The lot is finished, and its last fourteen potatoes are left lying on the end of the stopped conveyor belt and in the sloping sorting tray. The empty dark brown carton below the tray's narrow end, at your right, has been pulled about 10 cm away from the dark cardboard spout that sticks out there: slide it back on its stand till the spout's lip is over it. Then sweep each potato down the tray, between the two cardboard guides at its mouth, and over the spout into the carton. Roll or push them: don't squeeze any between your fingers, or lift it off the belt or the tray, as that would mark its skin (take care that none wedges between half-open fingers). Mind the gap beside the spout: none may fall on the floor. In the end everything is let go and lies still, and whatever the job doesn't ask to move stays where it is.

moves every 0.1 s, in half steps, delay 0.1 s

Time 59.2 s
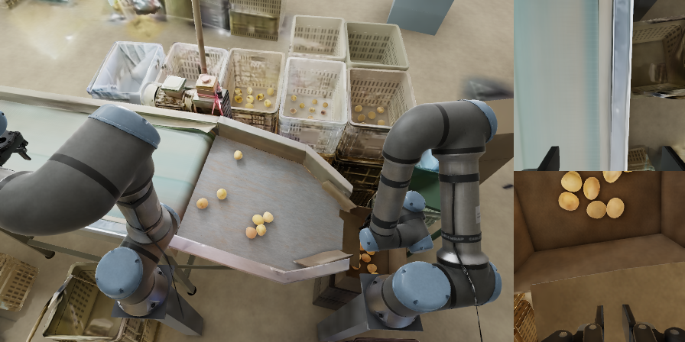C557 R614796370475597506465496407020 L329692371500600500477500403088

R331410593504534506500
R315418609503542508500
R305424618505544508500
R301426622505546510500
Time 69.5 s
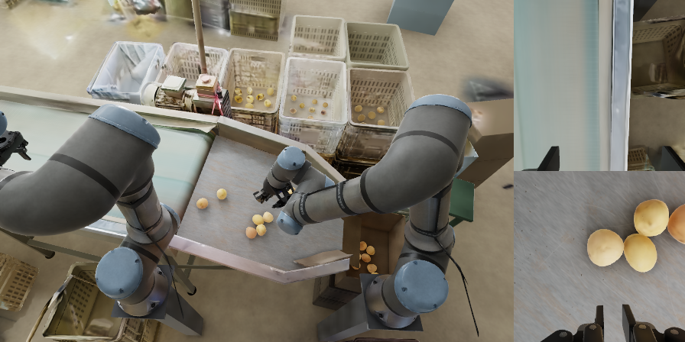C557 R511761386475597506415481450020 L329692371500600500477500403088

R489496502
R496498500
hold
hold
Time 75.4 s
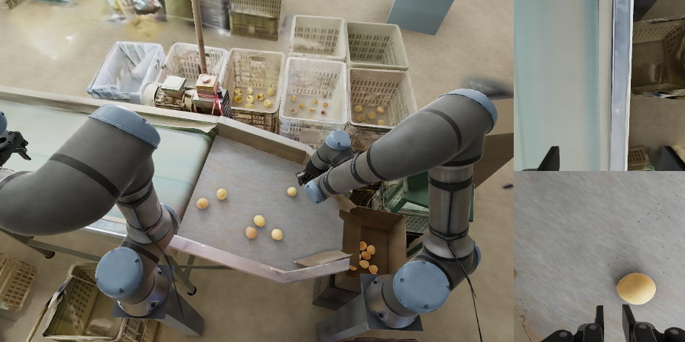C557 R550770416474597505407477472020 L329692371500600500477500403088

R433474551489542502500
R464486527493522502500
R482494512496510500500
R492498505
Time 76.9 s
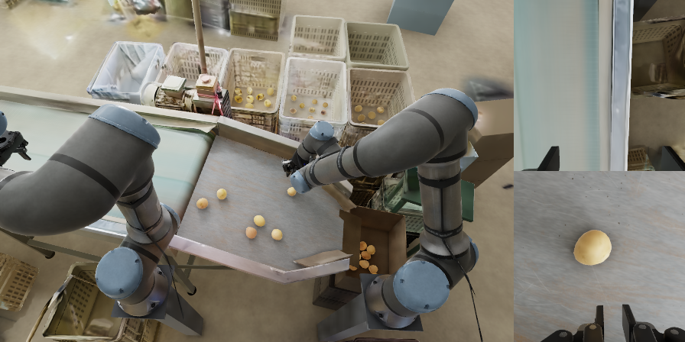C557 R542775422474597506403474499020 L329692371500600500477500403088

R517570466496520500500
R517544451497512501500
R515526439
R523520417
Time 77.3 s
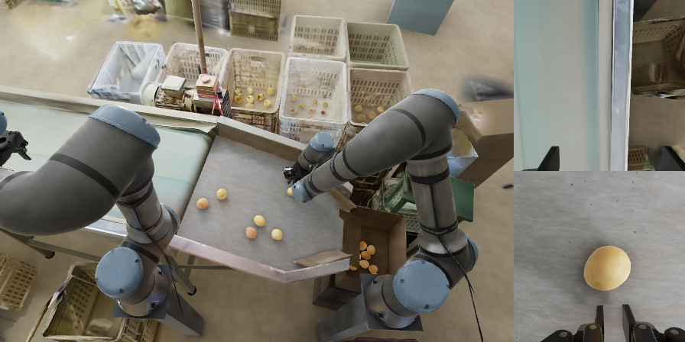C557 R545783417475597506404474508020 L329692371500600500477500403088

R534518400
R536516396503488499500
R535512398507476498500
R532512407512460496500
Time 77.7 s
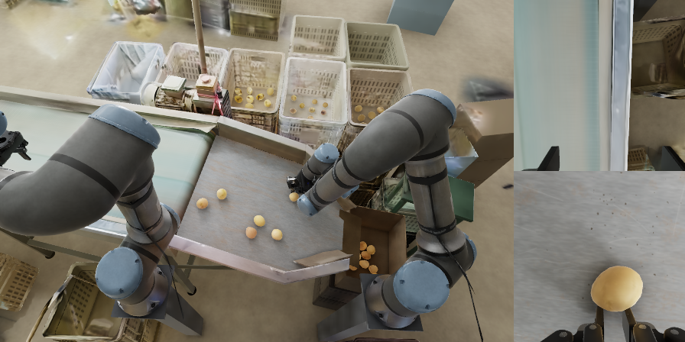C557 R549786406475597506404474506020 L329692371500600500477500403088

R528510416514448497500
R529510425517440496500
R529510430519434496500
R532510435519430495500
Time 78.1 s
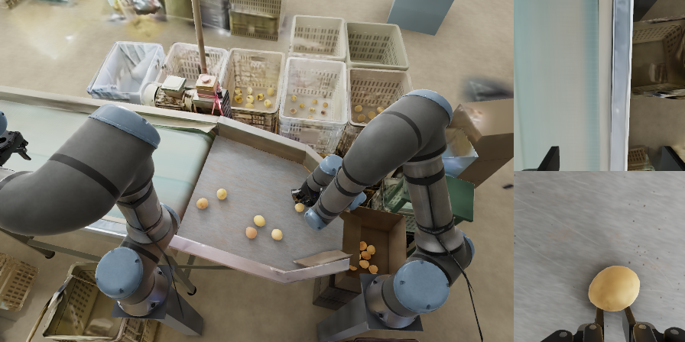C557 R552787396475597506404476483020 L329692371500600500477500403088

R535512438519426495500
R532512444522420493500
R530510449522416493500
R528510455524412494500
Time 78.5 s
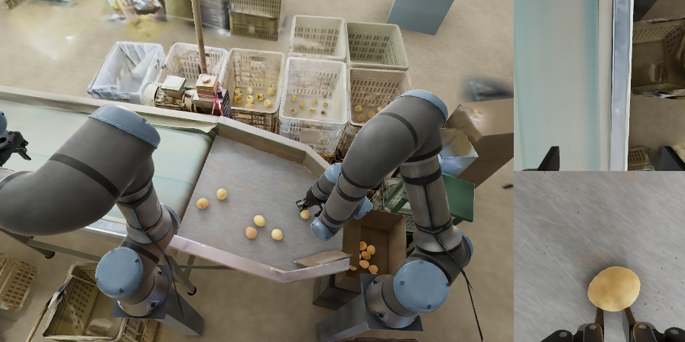C557 R556788389475597506414481452020 L329692371500600500477500403088

R527510459524410494500
R528510461524412494500
R530510462524412494500
R536512462522416493500
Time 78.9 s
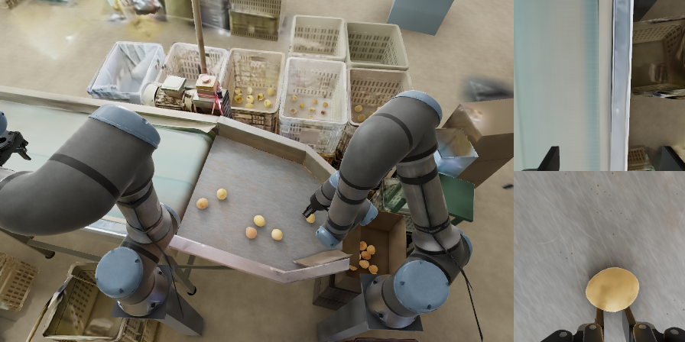C557 R559790384475597506438489423020 L329692371500600500477500403088

R542514463522418493500
R557518464517434496500
R571520467512450496500
R604530463507468498500
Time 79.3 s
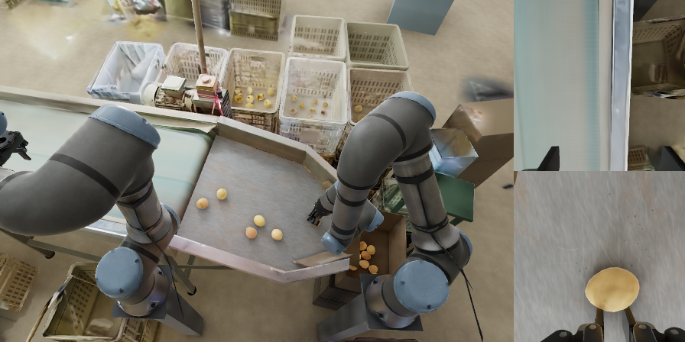C557 R566792379475597506467498406020 L329692371500600500477500403088

R634538459504482500500
R658546456503490499500
R675550452
R671548452
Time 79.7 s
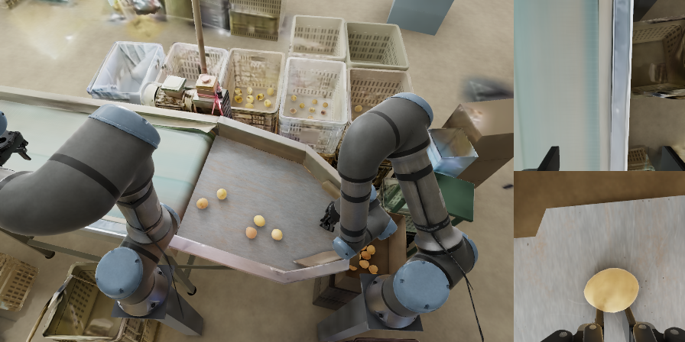C557 R581797375475597506472499404020 L329692371500600500477500403088

R663546456
R644542459
R628538464
R623536466
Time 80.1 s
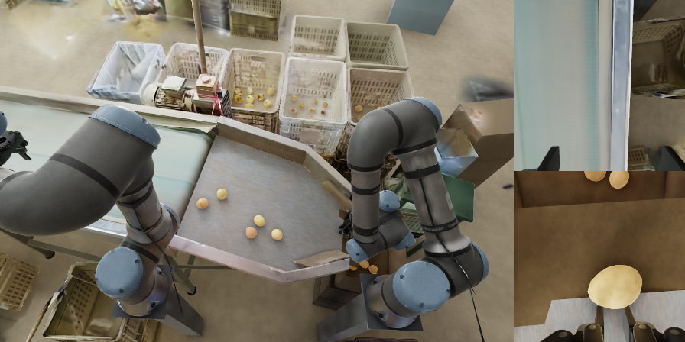C557 R600802370475597506473499404020 L329692371500600500477500403088

R621534465
R606504470
R588474476
R527432487
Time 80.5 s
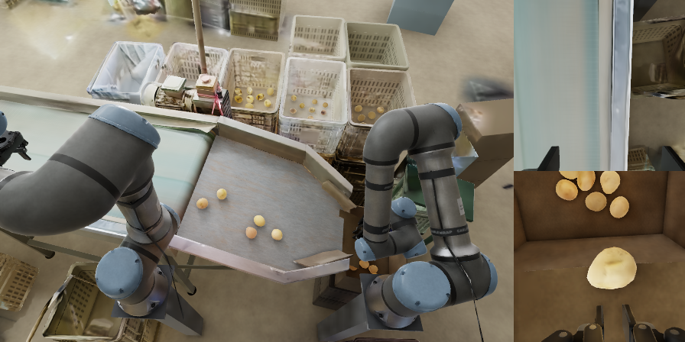C557 R614805366475597506473499404020 L329692371500600500477500403088

R467398496502498501500
R397394490507476498500
R344398483511454498500
R308412469517434496500
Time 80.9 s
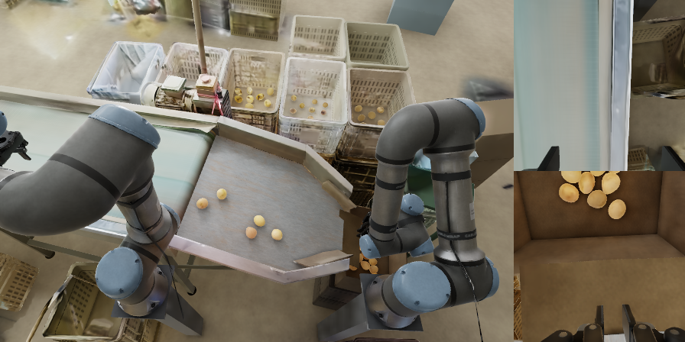C557 R609794365475597506478500402020 L329692371500600500477500403088

R288420461521422495500
R277426455523416496500
R272430451524412494500
R269430449524412494500
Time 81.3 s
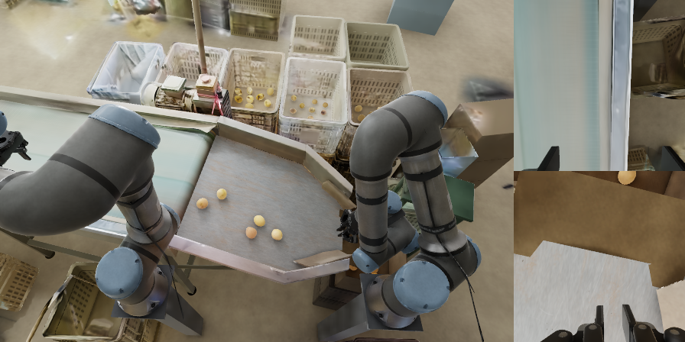C557 R583784361475597506511509401020 L329692371500600500477500403088

R269432448524412494500
R268432447524412494500
R265432448523410496500
R265432448523410496500
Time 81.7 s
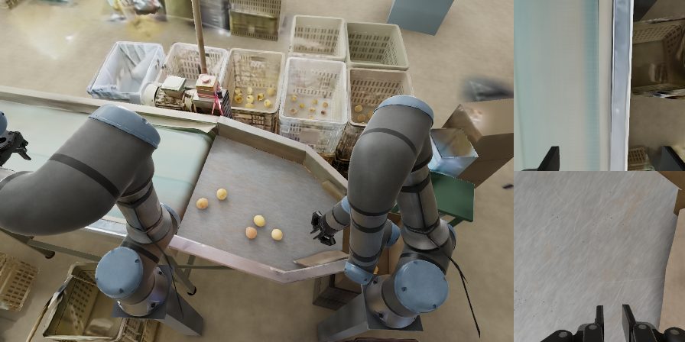C557 R555777355476597506546517413020 L329692371500600500477500403088

R266430446523410496500
R290436451523420496500
R311440457520428497500
R365456467514448497500
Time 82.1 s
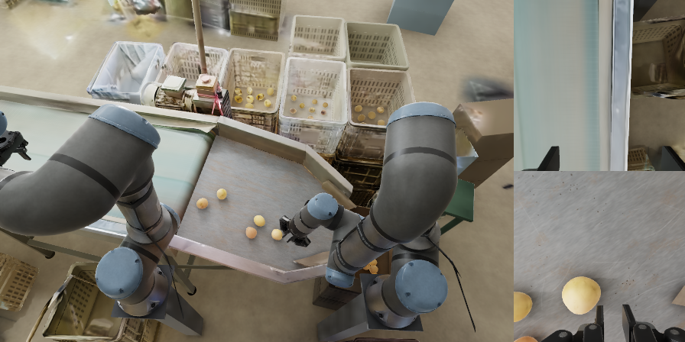C557 R528769350475597506574523437020 L329692371500600500477500403088

R412470479509466499500
R451482488504482500500
R476490495502492501500
R488494498
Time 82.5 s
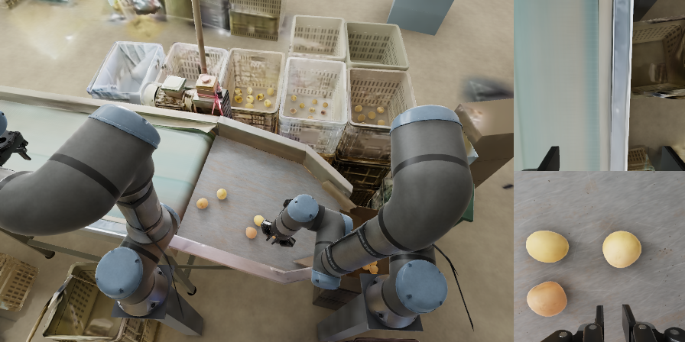C557 R518766347475597506582524448020 L329692371500600500477500403088

R494496500
R496496500
hold
hold
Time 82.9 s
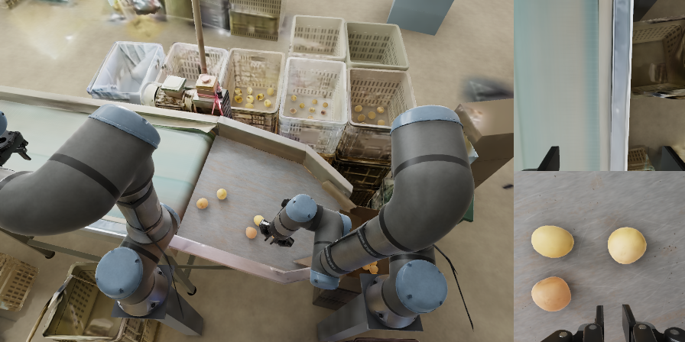C557 R517766347475597506582525449020 L329692371500600500477500403088

hold
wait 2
R506532500503494499500
R510562502505486498500
R515590501505480498500
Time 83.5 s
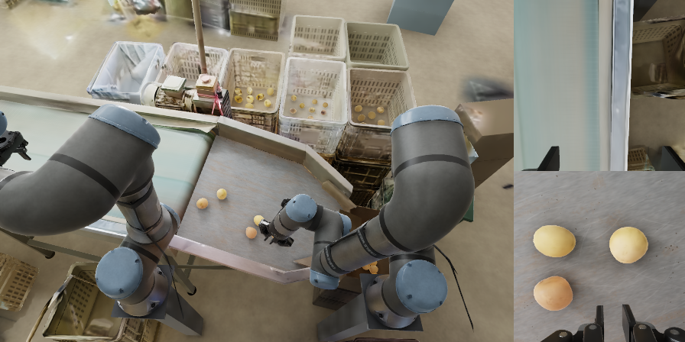C557 R517767347475597506583525450020 L329692371500600500477500403088

R518608503506476496500
R523590513505480498500
R530568522503486499500
R538544534503492499500
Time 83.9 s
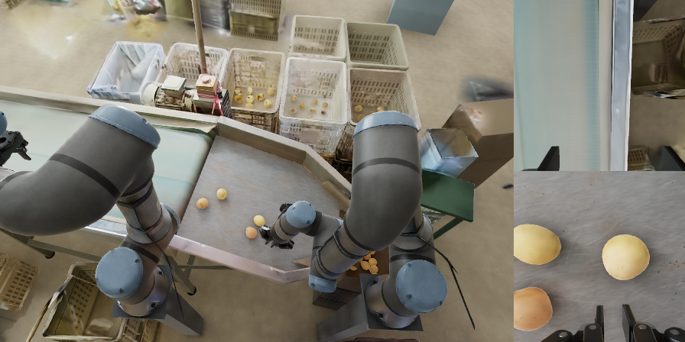C557 R519778348475597506587525458020 L329692371500600500477500403088

R545528543
R569522561
R591524576
R596522578498506499500
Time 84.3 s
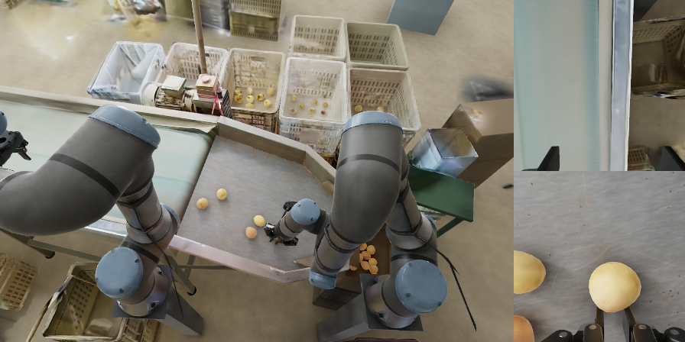C557 R525781354475597507588526460020 L329692371500600500477500403088

R593522575496512500500
R582520566491526501500
R571518560489538502500
R567516554486552503500
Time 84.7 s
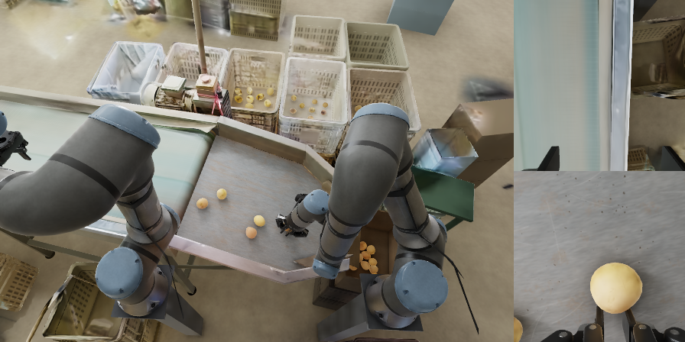C557 R536784363475597507585525453020 L329692371500600500477500403088

R564516550483562504500
R564516544483566504500
R564516540481568505500
R557514535481576505500
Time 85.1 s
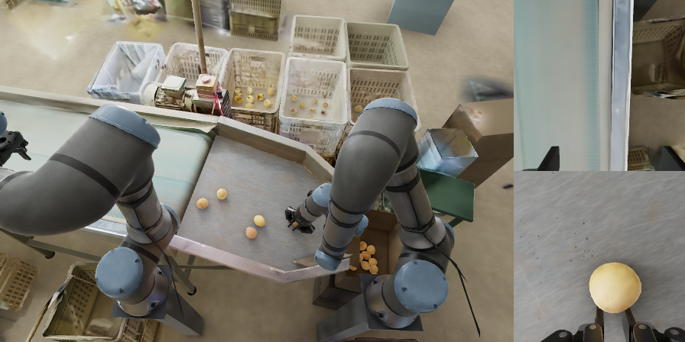C557 R544786369475597507570522432020 L329692371500600500477500403088

R551514530478584507500
R548512527476590506500
R546512526474596505500
R546512524474594505500
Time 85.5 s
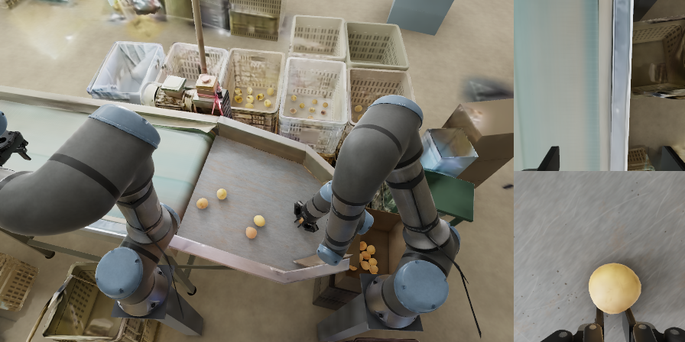C557 R550787373475597507541517410020 L329692371500600500477500403088

R548514521474594505500
R551516518476590506500
R553516514476588506500
R562518507481572505500
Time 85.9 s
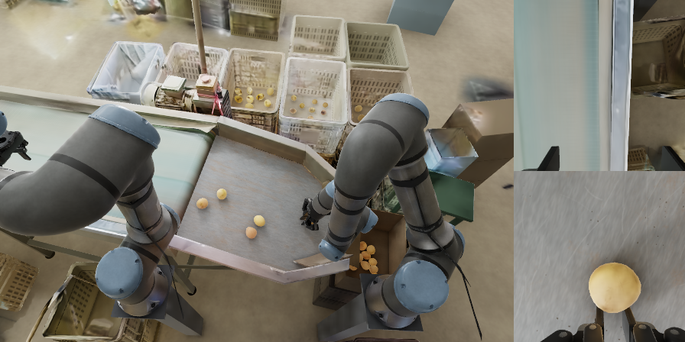C557 R556788376475597506503507400020 L329692371500600500477500403088

R571520499485558505500
R603530484490538503500
R632540474493522502500
R657548464496512500500
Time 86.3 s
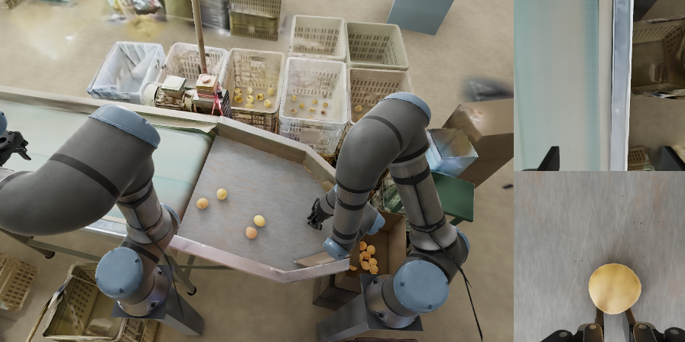C557 R565791376475597507480502402020 L329692371500600500477500403088

R675552458
R681552454
R683552453
R663548456
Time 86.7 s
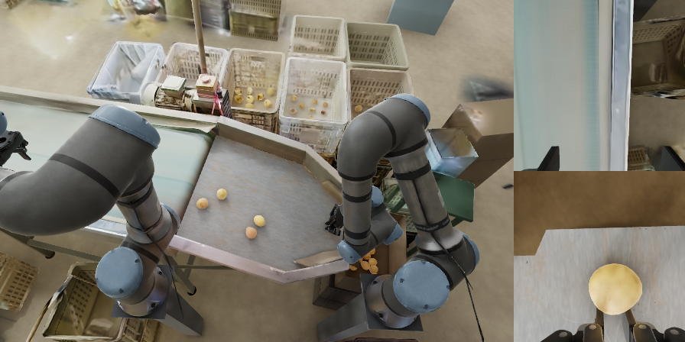C557 R589798371475597506478501403020 L329692371500600500477500403088

R642542460
R630542462
R628542464
R620524467
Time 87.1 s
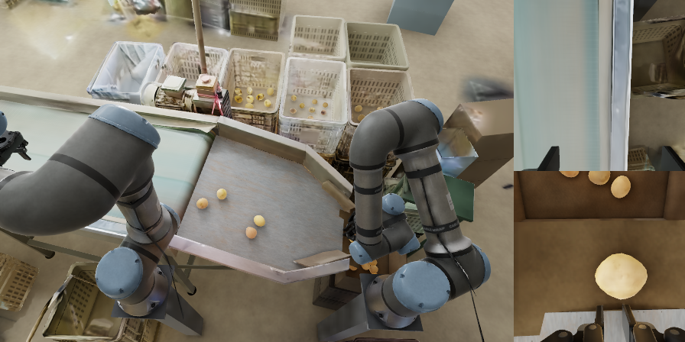C557 R604802367475597506478501403020 L329692371500600500477500403088

R612508470
R574472479
R537440488
R464412503
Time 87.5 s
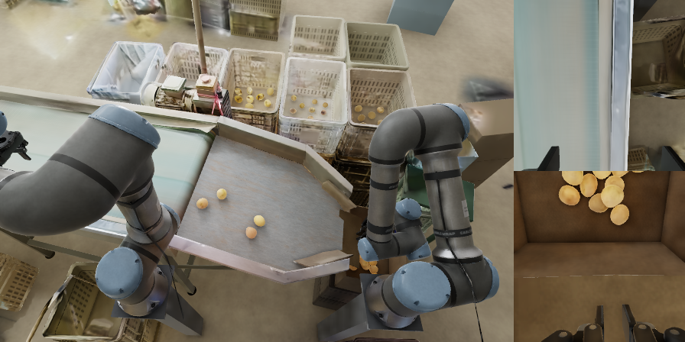C557 R616802365475597506478501403020 L329692371500600500477500403088

R406394517
R350400528
R314408533500498500500
R292418538
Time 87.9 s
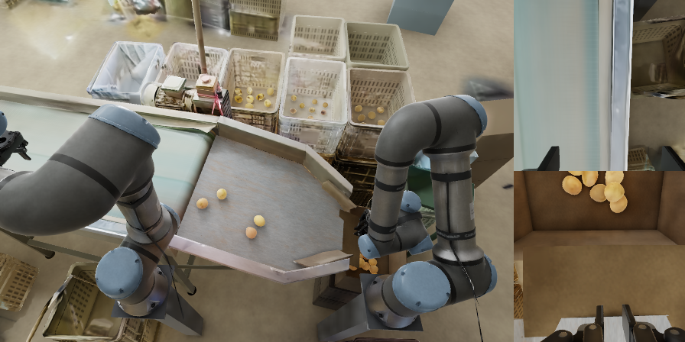C557 R604790368475597506478500403020 L329692371500600500477500403088

R280424537
R275428540
R270430540502498501500
R269430542
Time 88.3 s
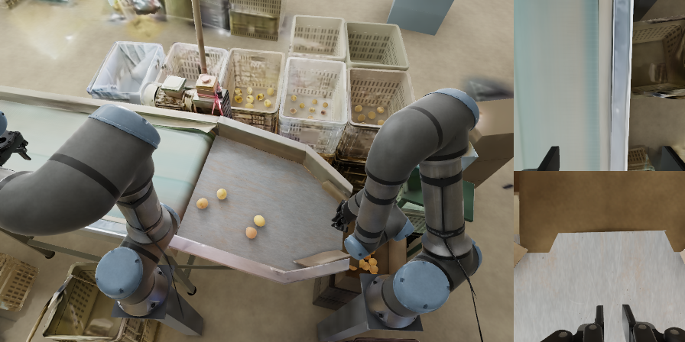C557 R578781373475597506478501402020 L329692371500600500477500403088

R268430541
R268428541500496500500
R269428542
R269428542
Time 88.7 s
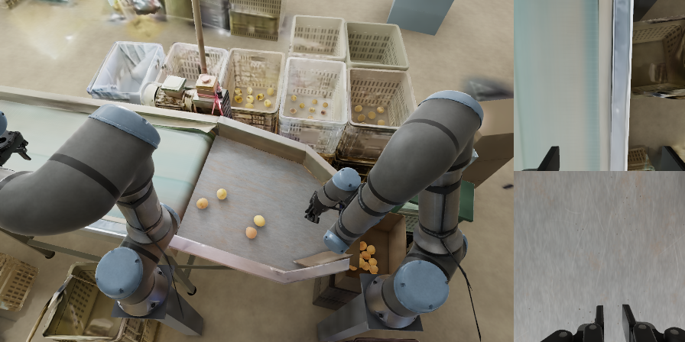C557 R547772379475597506479501402020 L329692371500600500477500403088

R269428542
R269428544
R269428544502498501500
R269428544
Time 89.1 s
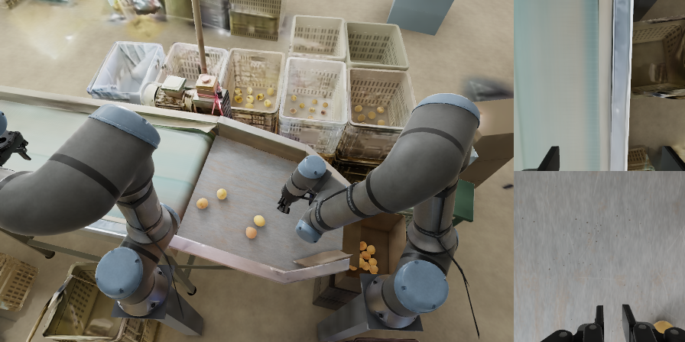C557 R522765384475597506480501402020 L329692371500600500477500403088

R271430543
R271432543
R271432543501498498500
R271434543
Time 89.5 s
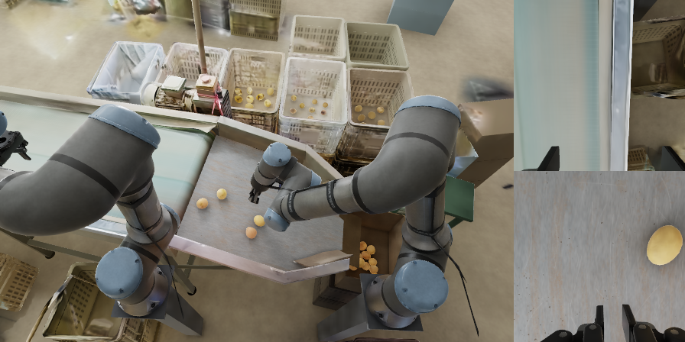C557 R495756390475597507481502402020 L329692371500600500477500403088

R271434543
R294442539500496500500
R317448535
R371464523
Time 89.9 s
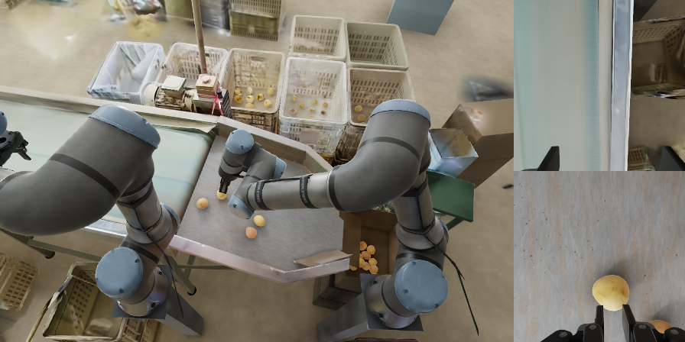C557 R468748395475597507482502402020 L329692371500600500477500403088

R418478513
R457490507
R480498503
R491502501
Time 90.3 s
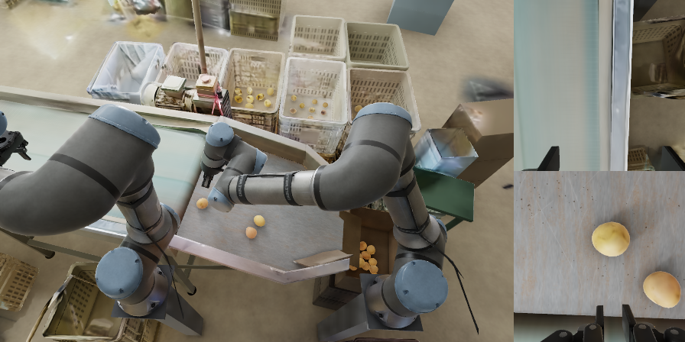C557 R458745397475597506482502402020 L329692371500600500477500403088

R501504498
R507504498
R509504499
R509504499
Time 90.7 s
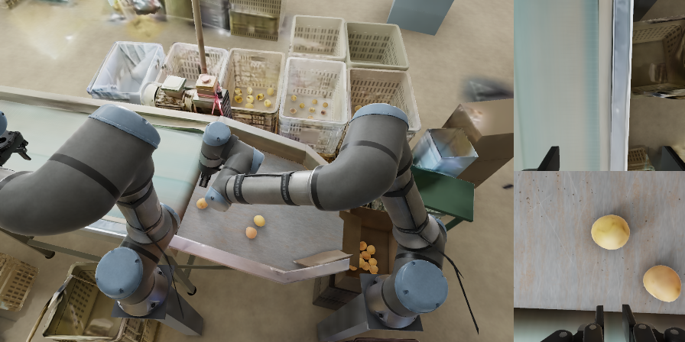C557 R457745397475597506483502402020 L329692371500600500477500403088

R507502498
R504500500
R502496501
R499494502
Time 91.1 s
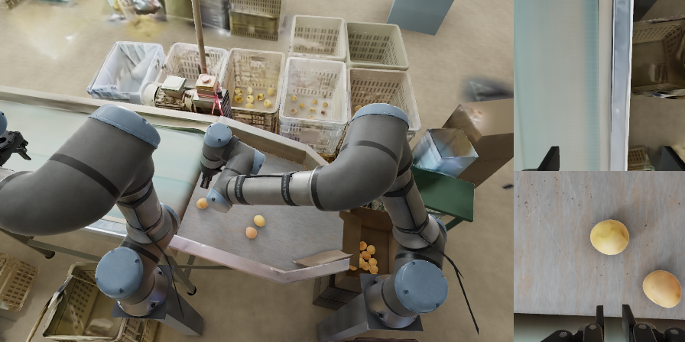C557 R458746396475597506482502402020 L329692371500600500477500403088

R499496502
R497496501
hold
hold
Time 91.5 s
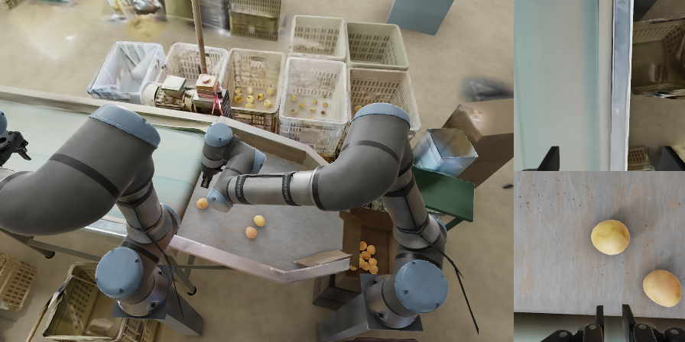C557 R458745397475597506482502402020 L329692371500600500477500403088

hold
R500530500
R502560501
R502590501498502499500
R506614500
R519600496
R533580493
